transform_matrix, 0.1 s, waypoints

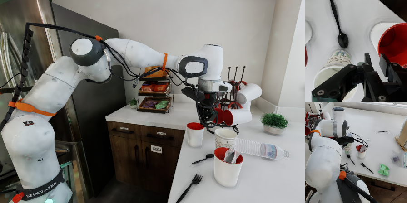R 647 -257 151, 3 6 -100, 40 91 6, 22. Camera 130 -565 426, 56 79 -27, 81 -59 -5
matrix: -0.914 0.404 0.027 0.647 0.405 0.913 0.056 -0.257 -0.003 0.062 -0.998 0.151; gripper: 0.022

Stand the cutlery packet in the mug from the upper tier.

matrix: -0.968 0.239 0.073 0.610 0.244 0.968 0.061 -0.290 -0.056 0.077 -0.995 0.191; gripper: 0.026
